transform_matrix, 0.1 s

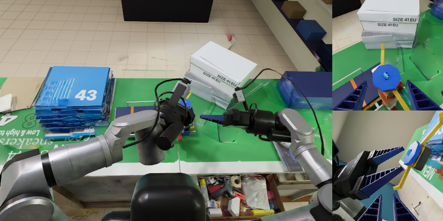R 374 -169 366, 19 98 5, 47 -5 -88, 17. L 426 -105 367, 76 -45 -47, -54 -84 -6, 57. Camera -5 -1 922, 59 -6 -81, -4 -100 4
right matrix: 0.862 0.468 0.195 0.374 -0.193 -0.052 0.980 -0.169 0.469 -0.882 0.046 0.366; gripper: 0.017
left matrix: 0.374 -0.537 0.756 0.426 -0.297 -0.842 -0.451 -0.105 0.878 -0.056 -0.475 0.367; gripper: 0.057

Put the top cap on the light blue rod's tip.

right matrix: 0.862 0.468 0.194 0.374 -0.193 -0.051 0.980 -0.169 0.468 -0.882 0.046 0.366
left matrix: 0.374 -0.534 0.759 0.431 -0.296 -0.844 -0.448 -0.107 0.879 -0.057 -0.473 0.365; gripper: 0.058
